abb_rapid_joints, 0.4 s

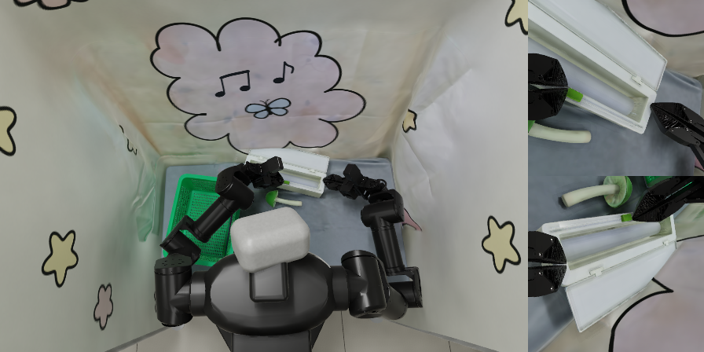R joints 11 -32 -6 -115 5 34 63, 407 -247 87, 41 58 -70, 82 -57 0, 0. L joints -25 15 -44 -106 -24 59 -63, 414 -68 89, 11 -60 -79, -98 -17 -1, 0. Camera 18 -1 1388, 31 0 -95, -4 -100 -1
T_ROB_R: MoveAbsJ [10.8,-31.5,-6.1,-114.9,5.5,34.5,62.7], vmax, fine, tool0;
T_ROB_R: g_MoveTo 0.0;
T_ROB_L: MoveAbsJ [-24.9,14.7,-44.4,-106.1,-23.6,59.3,-63.3], vmax, fine, tool0;
T_ROB_L: g_MoveTo 0.0;

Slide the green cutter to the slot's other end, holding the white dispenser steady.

T_ROB_R: MoveAbsJ [11.1,-31.5,-5.9,-114.8,5.7,34.9,62.6], vmax, fine, tool0;
T_ROB_L: MoveAbsJ [-23.9,9.4,-48.0,-106.4,-21.3,64.3,-54.8], vmax, fine, tool0;
